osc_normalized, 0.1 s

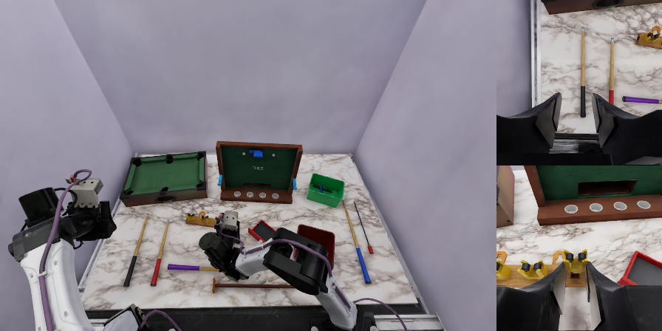R 344 40 56, 98 -17 -13, -17 -98 3, 27. L 240 410 223, 70 2 -71, 3 -100 0, 41. Camera -96 -5 840, 68 -2 -73, -2 -100 1

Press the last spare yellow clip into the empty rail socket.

[0.000, 0.000, 0.000, 0.000, 0.000, 0.000, 1.00, 0.000, 0.000, 0.000, 0.000, 0.000, 0.000, 0.07]
